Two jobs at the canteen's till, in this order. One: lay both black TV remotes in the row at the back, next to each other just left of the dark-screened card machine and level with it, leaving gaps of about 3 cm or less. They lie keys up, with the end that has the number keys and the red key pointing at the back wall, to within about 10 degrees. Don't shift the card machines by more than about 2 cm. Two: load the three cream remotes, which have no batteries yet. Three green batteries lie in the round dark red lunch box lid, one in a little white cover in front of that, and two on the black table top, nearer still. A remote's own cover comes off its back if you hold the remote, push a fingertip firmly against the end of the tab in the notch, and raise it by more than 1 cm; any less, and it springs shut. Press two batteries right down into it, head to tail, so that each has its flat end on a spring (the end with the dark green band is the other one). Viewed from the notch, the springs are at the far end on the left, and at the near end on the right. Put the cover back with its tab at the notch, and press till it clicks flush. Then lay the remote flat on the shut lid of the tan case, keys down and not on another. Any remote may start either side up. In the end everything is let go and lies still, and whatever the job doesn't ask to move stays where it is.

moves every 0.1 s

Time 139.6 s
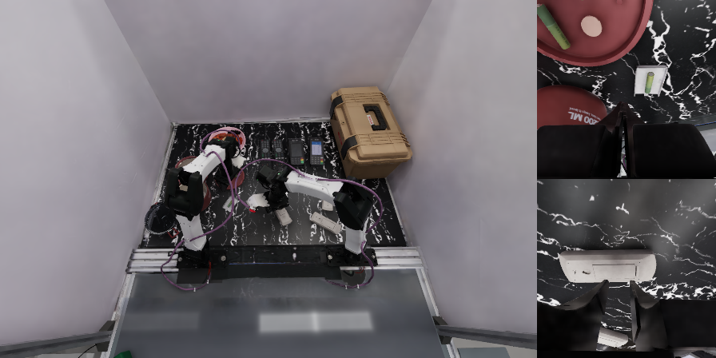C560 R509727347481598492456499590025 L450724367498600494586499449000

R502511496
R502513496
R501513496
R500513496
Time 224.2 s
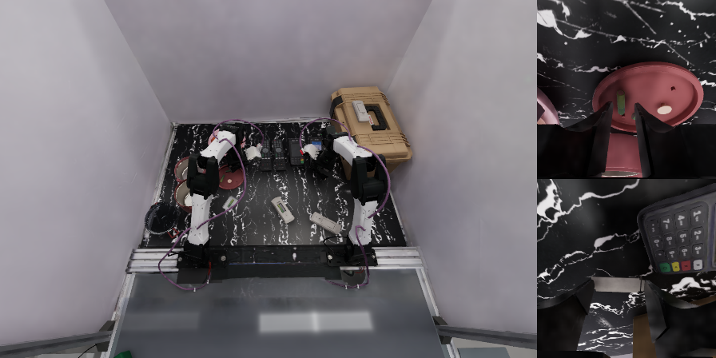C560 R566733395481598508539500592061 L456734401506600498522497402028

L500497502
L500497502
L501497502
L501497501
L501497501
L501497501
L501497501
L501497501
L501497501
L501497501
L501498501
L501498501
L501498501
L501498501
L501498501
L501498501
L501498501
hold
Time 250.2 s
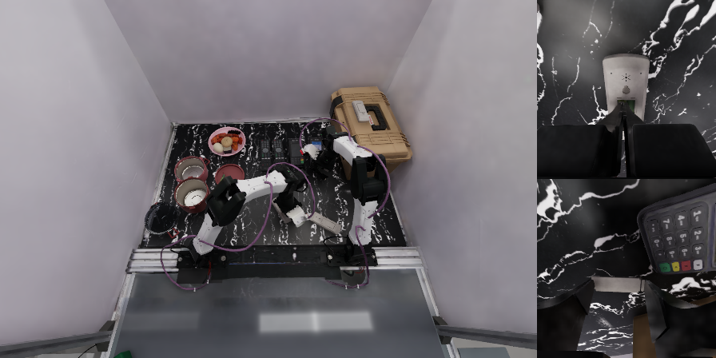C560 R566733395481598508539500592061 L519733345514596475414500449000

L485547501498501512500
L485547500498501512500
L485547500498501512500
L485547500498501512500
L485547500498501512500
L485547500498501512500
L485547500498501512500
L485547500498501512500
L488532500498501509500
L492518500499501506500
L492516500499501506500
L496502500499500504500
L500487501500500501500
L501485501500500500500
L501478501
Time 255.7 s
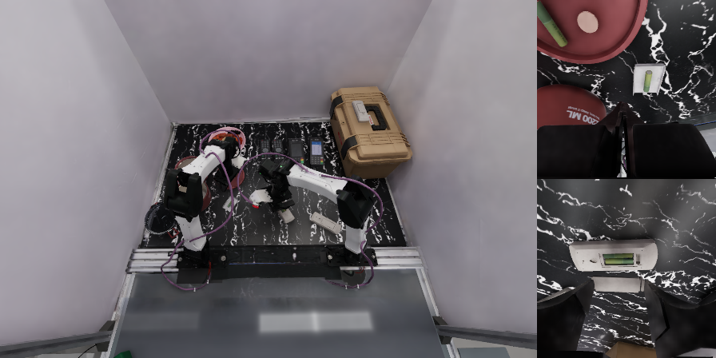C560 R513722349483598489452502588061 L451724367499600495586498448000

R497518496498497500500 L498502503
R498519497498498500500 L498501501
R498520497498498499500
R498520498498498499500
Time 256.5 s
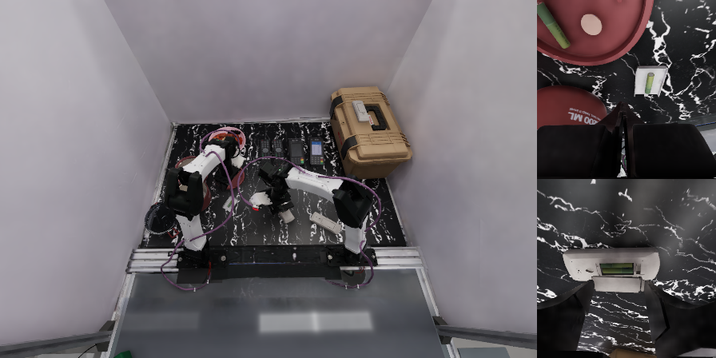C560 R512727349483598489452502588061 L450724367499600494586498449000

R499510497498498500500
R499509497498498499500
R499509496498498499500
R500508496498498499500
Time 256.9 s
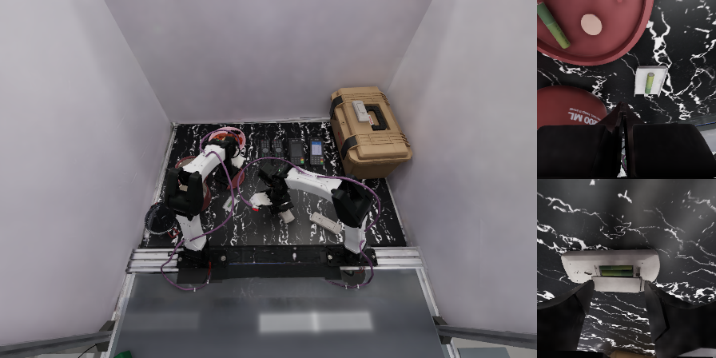C560 R512728349483598488451502587061 L450724367499600494586498449000

R500506496
R500502498
hold
hold
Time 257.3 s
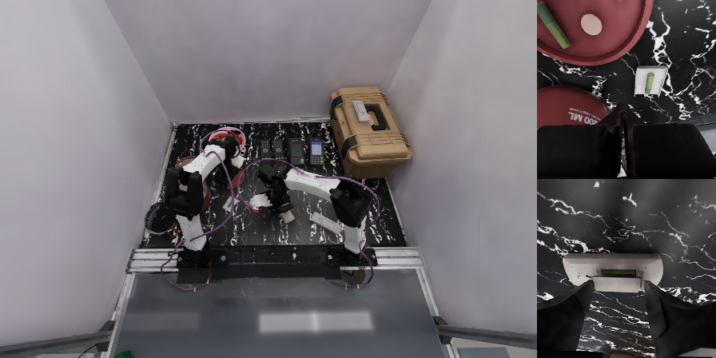C560 R512729348484598487450504587061 L450724367499600494586498449000

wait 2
R500501500
R500502500
R500504500
R500505499499499500500
R500506499
R500506500
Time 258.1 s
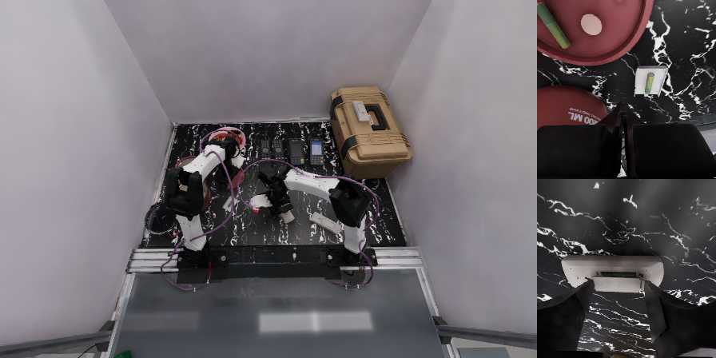C560 R512730348484598486449504586061 L450724367499600494586498449000

R500505500
R500505500
R500504501
R500505501
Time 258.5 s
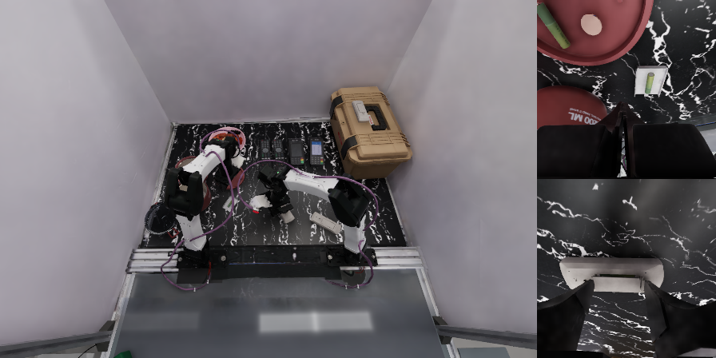C560 R512731348484598486449504586061 L450724367499600494586498449000

R501506500
R501507500
R501506500
R501505500
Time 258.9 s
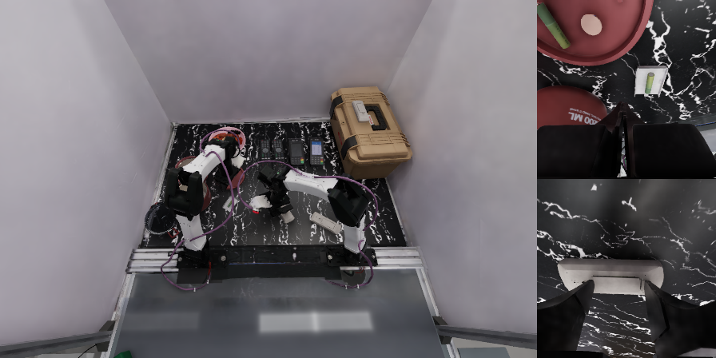C560 R512732348484598486449504586061 L450724368499600494586498449000

R501503500
R501503500
R501503500
R501503500
R501503500
R501503500
R501503500
R501502500
R501502500500501499514
R501502500500500499512
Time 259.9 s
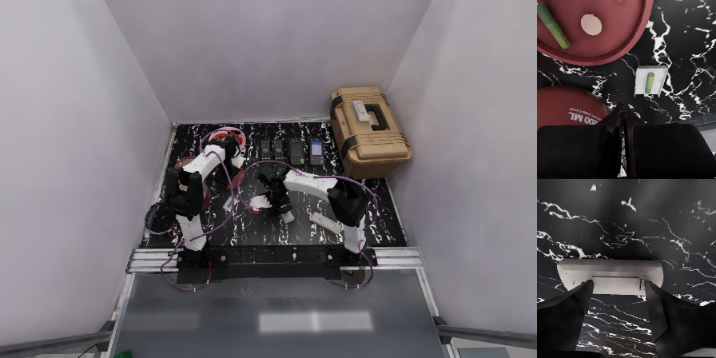C560 R511732348483598487449503586068 L450724367499600494586498449000

R501502500500501499509
R504503498
R504503498
R504503498
R504491497501501500500
R505478496503501501500
R505479496503501501500
R505480497503501501500
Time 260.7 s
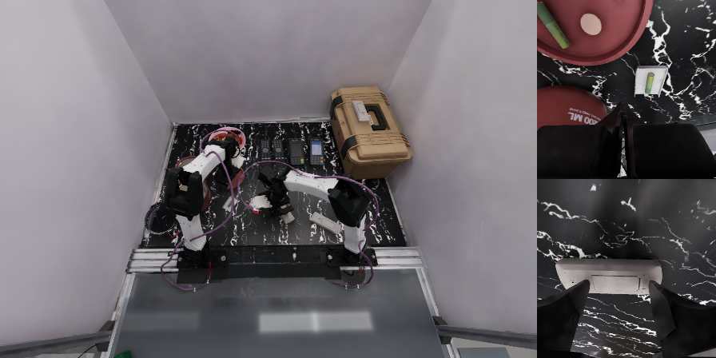C560 R512732348483598487449503586072 L450724367499600494586498449000

R503480499503501501500
R502480500504501501500
R502480500504501501500
R502480500504501502500
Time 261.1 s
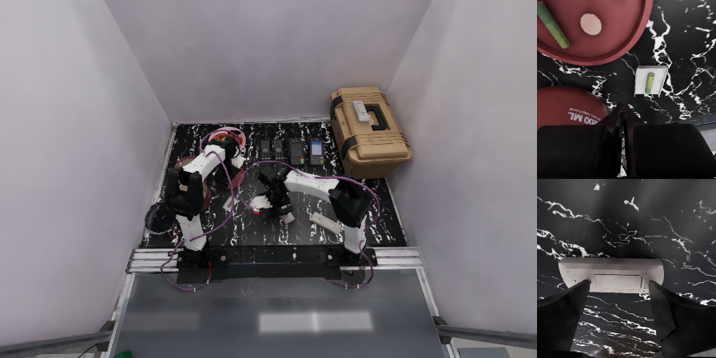C560 R512731347483598487449502586072 L450724367499600494586498449000

R501482501503501502500
R501488502
R501496502
hold
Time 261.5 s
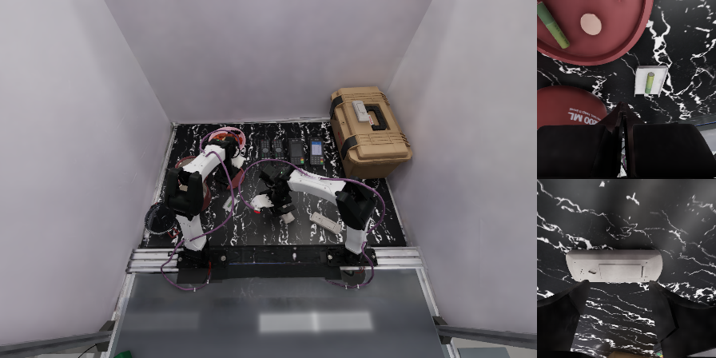C560 R513727347482598489449500586072 L450724367499600494586498449000

R499501502
R498501502
R498500502
R498500502
R498500502
R498501502
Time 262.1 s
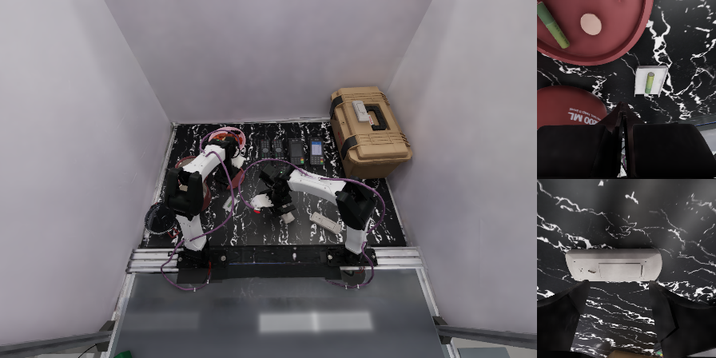C560 R513726347482598490449500586072 L450724367499600494586498449000

R498501501
R499502500
R499502500
R500503500
R500503500
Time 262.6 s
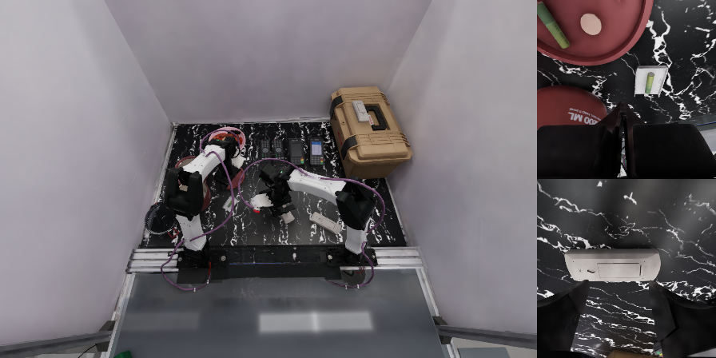C560 R512726347482598490449499586072 L450724367499600494586498449000

R500502500
hold
hold
hold
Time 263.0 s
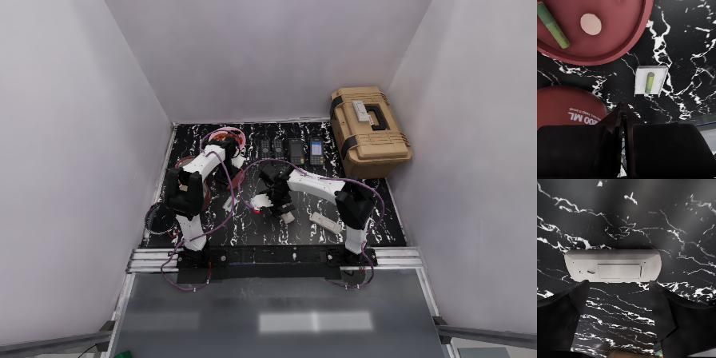C560 R512727347482598489449500586072 L450724367499600494586498449000

R499500500500499500460
R499500500500499500460
R500500500500500500464
R500500500500500500490
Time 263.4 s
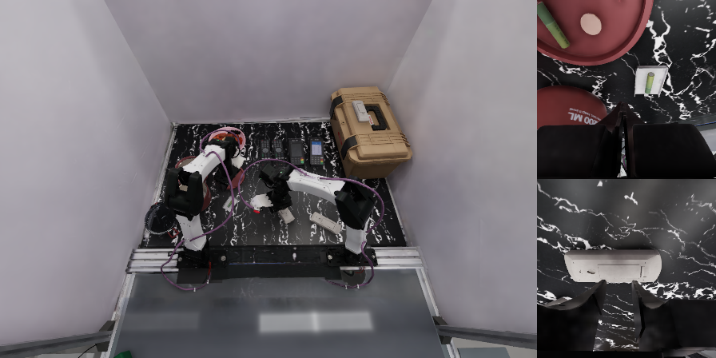C560 R512727347482598489449500586028 L450724367499600494586498449000

R500500500501500500494
R499500500
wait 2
R500503500
R500507500
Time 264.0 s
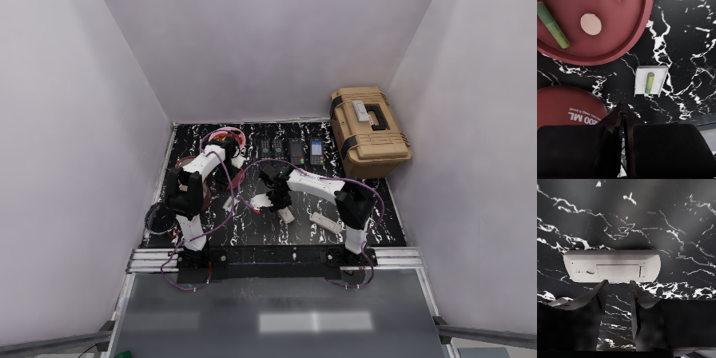C560 R512727348482598490449499586025 L450724367499600494586498449000

R500510499
R501514498
R503518496
R504520496
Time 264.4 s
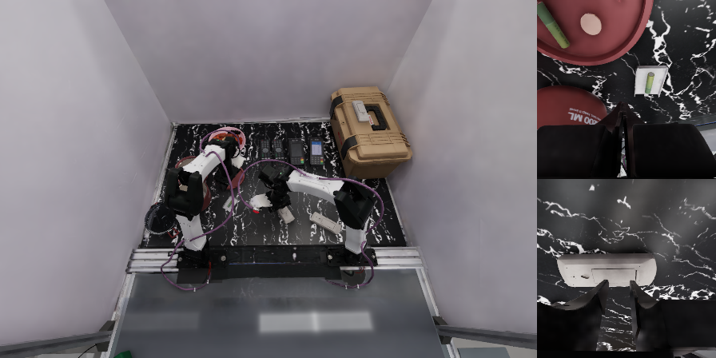C560 R511729348480598491449498586025 L450724367499600494586498449000

R505516496
R504512496
R504508496
R505507496
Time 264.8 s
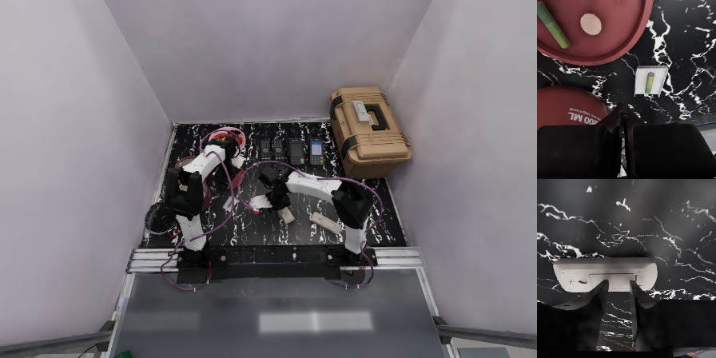C560 R511731349480598491449497586025 L450724367499600494586498449000

R509512492497500496500
R512515490495500495500
R513517489495500494500
R510513491495500495500
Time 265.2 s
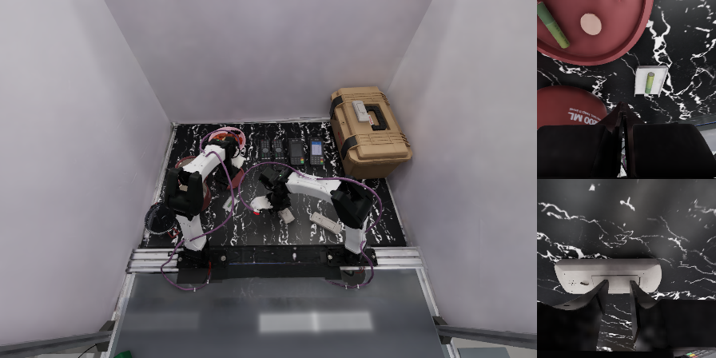C560 R512732348481598490449499586025 L450724367499600494586498449000

R512515489495500494500
R514517488494500493500
R515519486493500492500
R517521485492500492500
R518523484492500491500
R519524484492500491500
R519524483492500491500
R518523484492500491500
R518523484492500491500
R518523484492500491500
R518523484492500491500
R519523483492500491500
R518523484492500491500
R518523484492500491500
R518523484492500491500
R518523484492500491500
R514512488494500493500
R509500492496500495500
R504489496498500498500
R499478501500500501500
R498469502
R497461502
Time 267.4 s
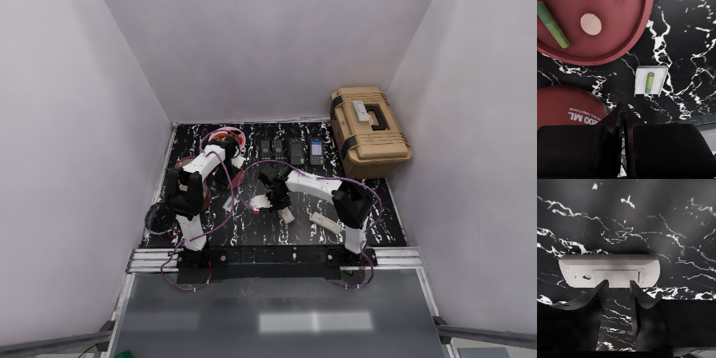C560 R512729348482598490449500586025 L450724367498600494586498449000

R500468500
R504477497
R506485496502507501540
R506486497506515503540
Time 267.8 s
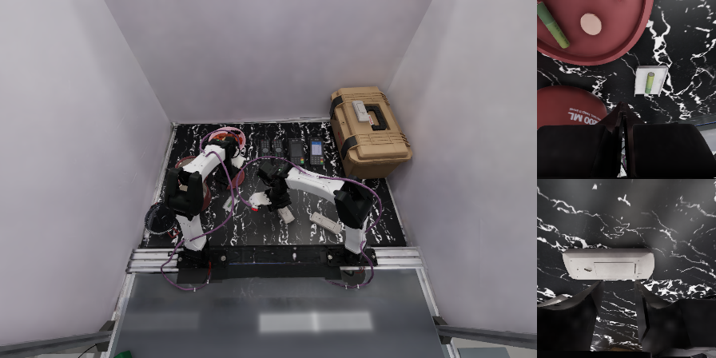C560 R511724348482598491451499587050 L450724367498600494586498449000

R505486498509521505532
R503488499510524507506
R500490501511526509500
R499492504511527510500
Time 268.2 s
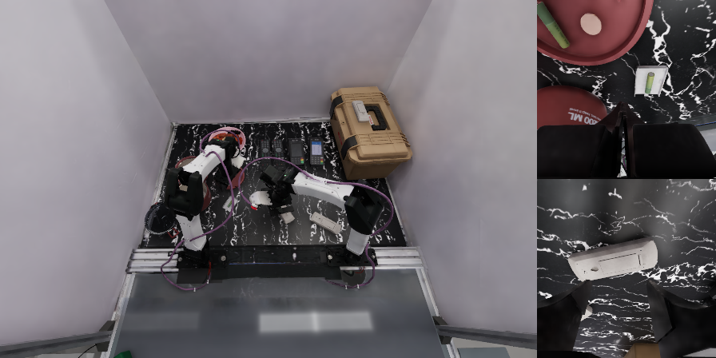C560 R513723347478598502470491595068 L450724367498600494586498449000

R499493504511528511500
R497491506511528513500
R497491506511528514500
R496490507511528515500
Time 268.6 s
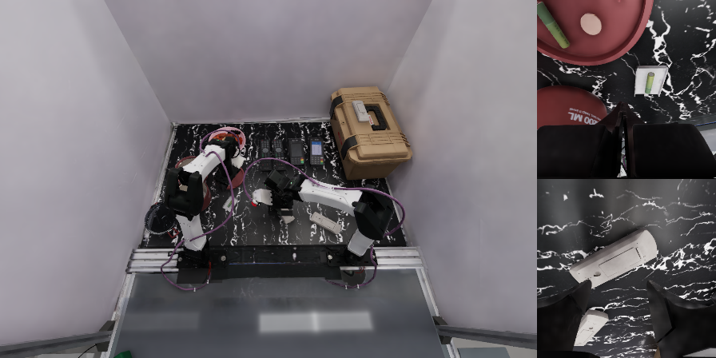C560 R514723347474595514491483598068 L450724367498600494586498449000

R496490507511527516500
R495490507511527517500
R495490507511527518500
R495490508510526519500
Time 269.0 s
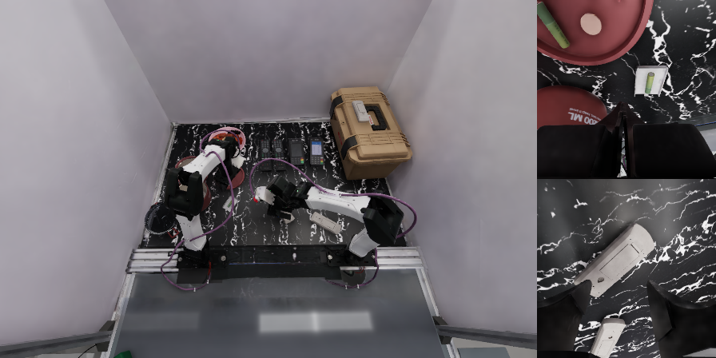C560 R514724346468590530519476595068 L450724367498600494586498449000

R495489509510526520500
R495489509510526521500
R494488509511525522500
R493488509511525523500
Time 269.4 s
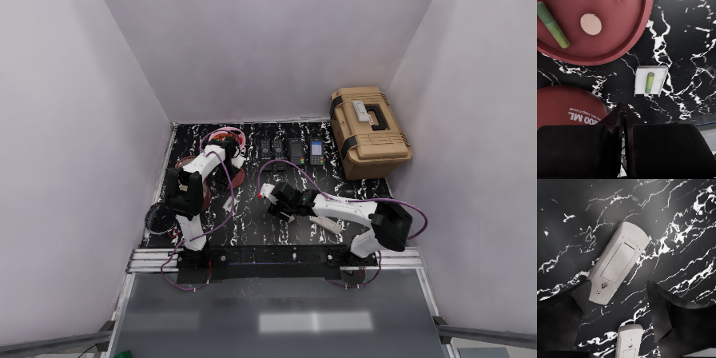C560 R515724346464583542543474587068 L450724367498600494586498449000

R494487510510525524500
R494486511510524525500
R494486511510524526500
R494485510510523527500
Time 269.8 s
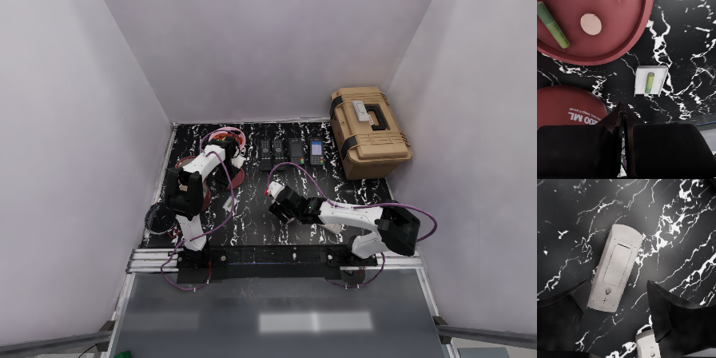C560 R516725346461574554563479575068 L450724367498600494586498449000

R493485510510522528500
R493484511510522529500
R493483511510522529500
R493482511510521530500
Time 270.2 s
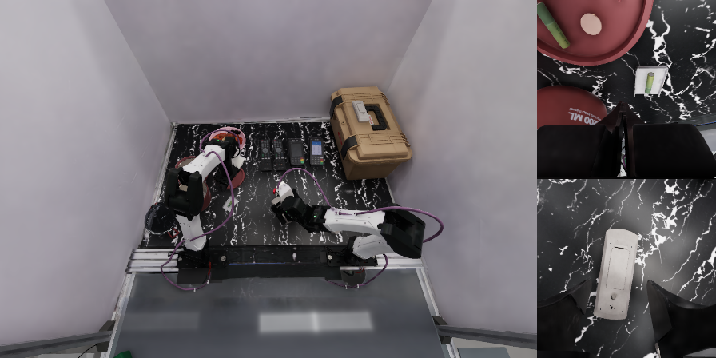C560 R516726346458563565578489561068 L450724367498600494586498449000

R493485511509516524500
R494488511507512518500
R494489511506508513500
R495494509505506510500
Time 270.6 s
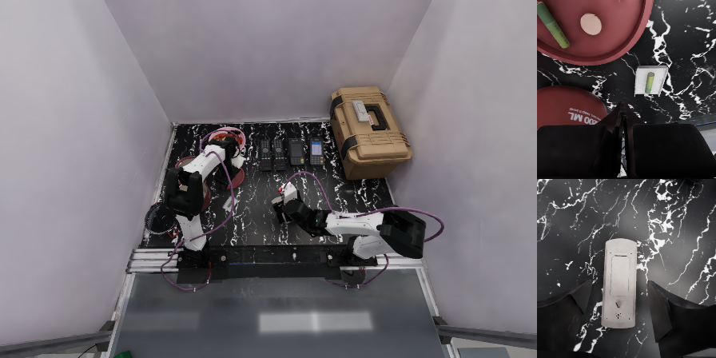C560 R515725347456555571584497554068 L450724367498600494586498449000

R498500507504504507500
R499504505504504505500
R499501505503503504500
R498497506504503504500
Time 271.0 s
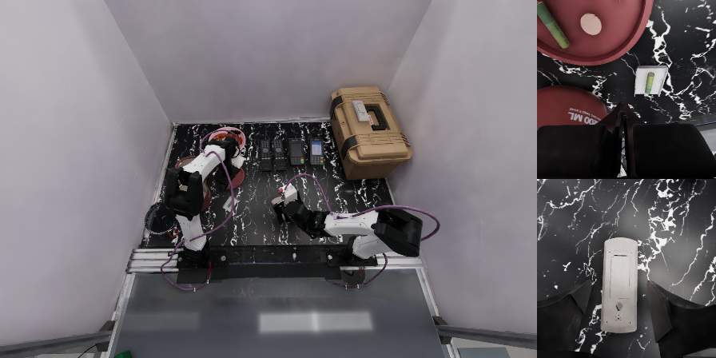C560 R514727347456554572585499553068 L450724367498600494586498449000

R498494505503503504500
R499494505503503504500
R500496505503503503500
R500496505503503503500
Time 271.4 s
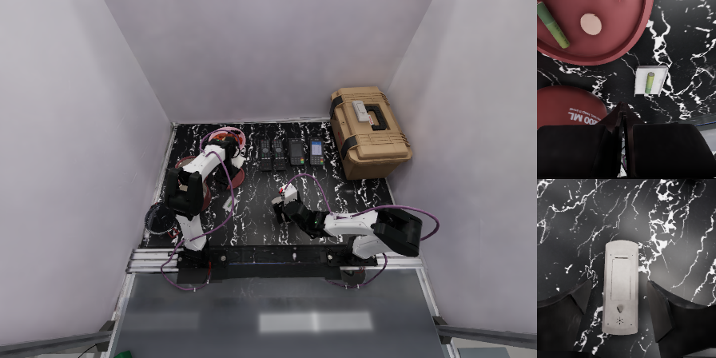C560 R514727348455552573585500553068 L450724367498600494586498449000

R501496504503502502500
R501498502
R501498501
hold
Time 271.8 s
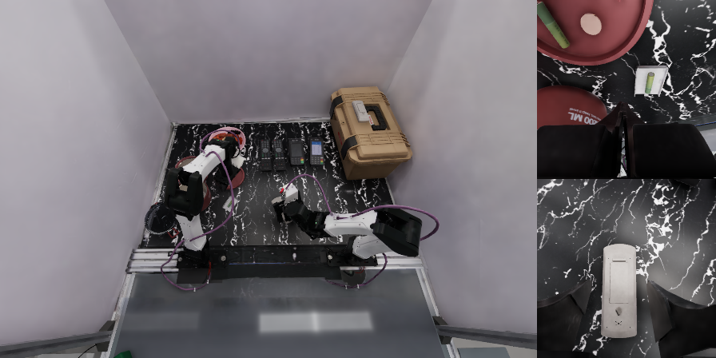C560 R514726349456550575586500551068 L450724367498600494586498449000

hold
hold
hold
R500506499
R499511498
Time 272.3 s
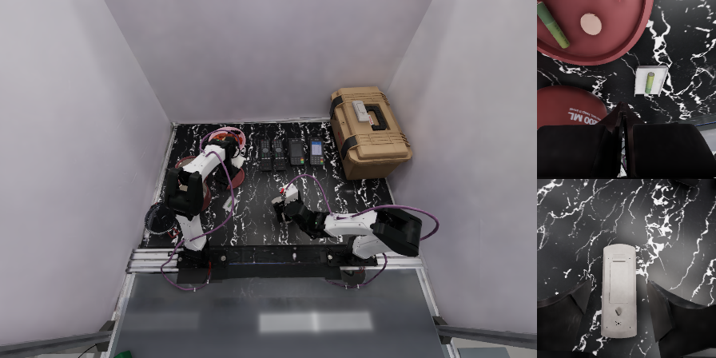C560 R514727348456550575586500551068 L450724367498600494586498449000

R499511499
R498513499
R498510501
R497509501
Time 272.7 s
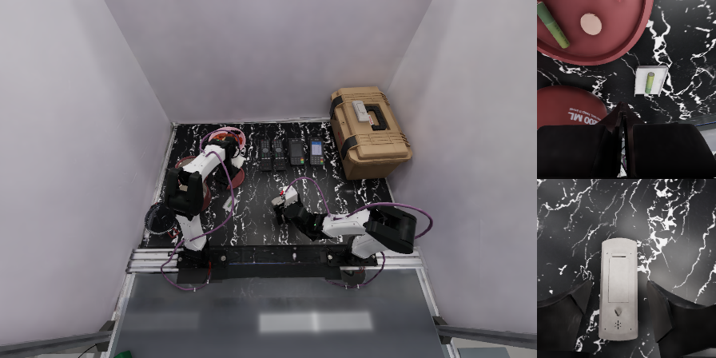C560 R514730348456550574586499551068 L450724367498600494586498449000

R498506501
R498506501
R498506501
R499509501
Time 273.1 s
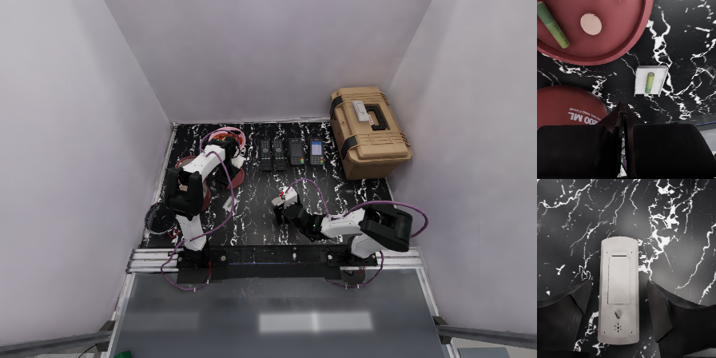C560 R514733348456550574586500551068 L450724367498600494586498449000

R499509501
R499506501
R498502501
hold
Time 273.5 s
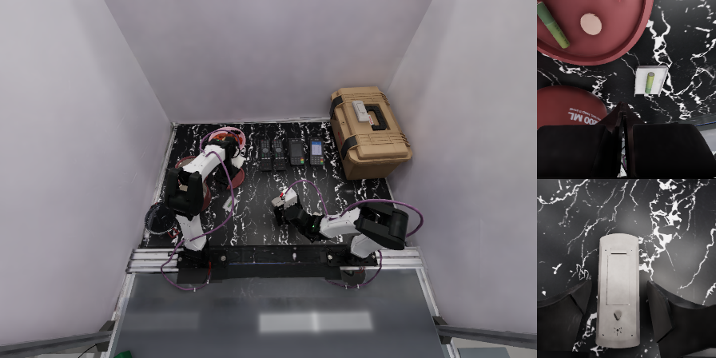C560 R514734348456550574586500551068 L450724367498600494586498449000

hold
R500502500500500500460
R500502500500500500460
R500502500499500500460
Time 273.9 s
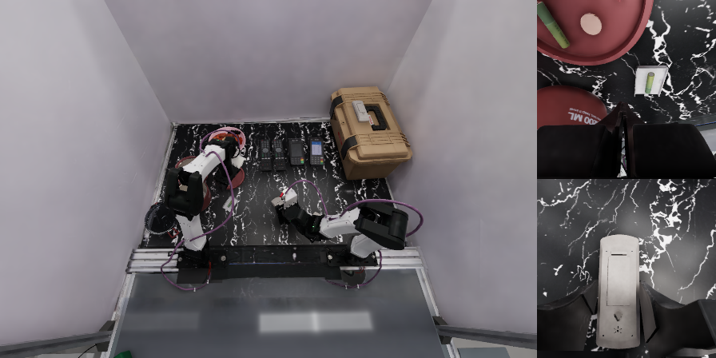C560 R514734348455549575586500551048 L450724367498600494586498449000

R500502500499500500460
R501502500499500500460
R501502500499500500460
R500502499
R500502499
R500502499
R501502500
R501502499
R500502499
R500502498
R500502499
R501502499
R501502499
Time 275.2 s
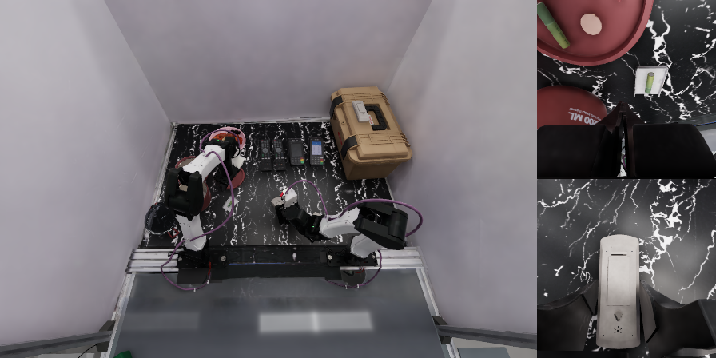C560 R514734348455549575586501551048 L450724367498600494586498449000

R500502499
R500502499
R500502499
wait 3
R501492499
R501484499
R501475499
R500467501
R508449507502503501490
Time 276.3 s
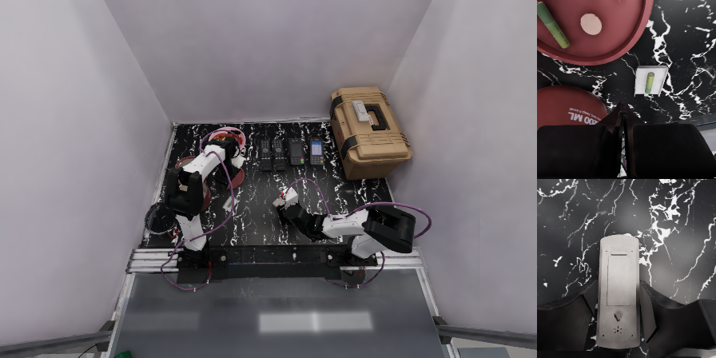C560 R516732346456554572585499552049 L450724367498600494586498449000

R517432513503505503490
R531424520504507504490
R543425523504508503490
R551436523503507500490
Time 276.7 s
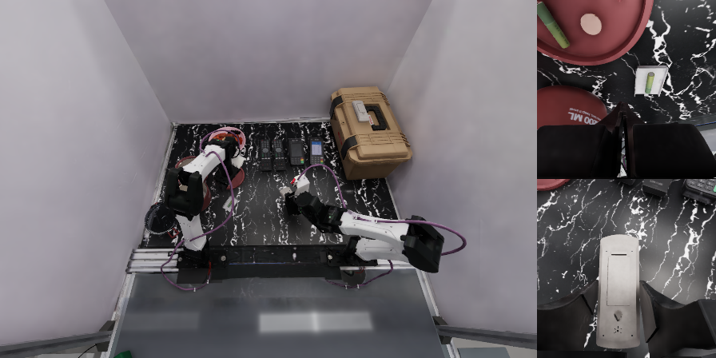C560 R525713352459551576589504545049 L450724367498600494586498449000

R554445520502506496490
R554447520502504496490
R553446520503503497490
R554445521504502498490
